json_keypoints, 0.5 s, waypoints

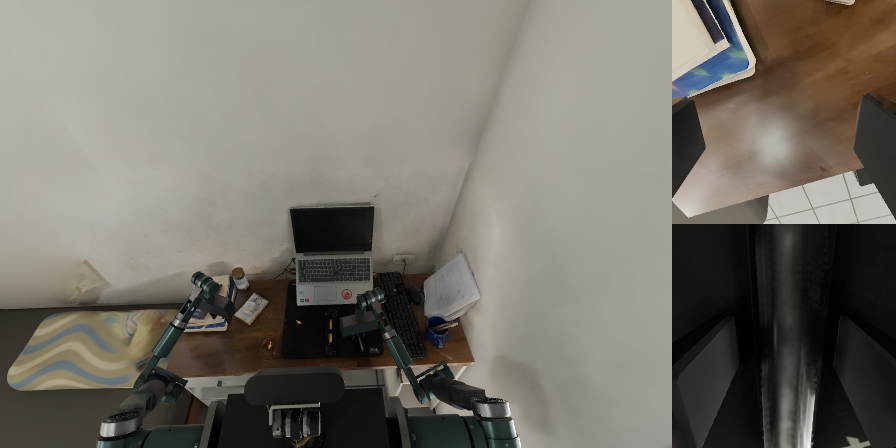R 449 -159 15, 0 0 -100, 20 -98 0, 42. L 491 402 136, 0 0 -100, -34 -94 0, 62. Camera -105 -67 1266, 70 -1 -71, -3 -100 -2
{"right": {"points": [449.5, -159.4, 134.8, 443.1, -128.4, 14.9, 455.4, -189.6, 14.7]}, "left": {"points": [491.9, 401.8, 255.9, 477.3, 363.0, 136.0, 505.5, 440.5, 135.9]}}

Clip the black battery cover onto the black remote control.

{"right": {"points": [449.7, -159.3, 134.8, 443.7, -132.3, 14.8, 454.9, -186.0, 14.7]}, "left": {"points": [491.9, 401.7, 256.0, 477.3, 363.1, 136.1, 505.5, 440.3, 135.9]}}
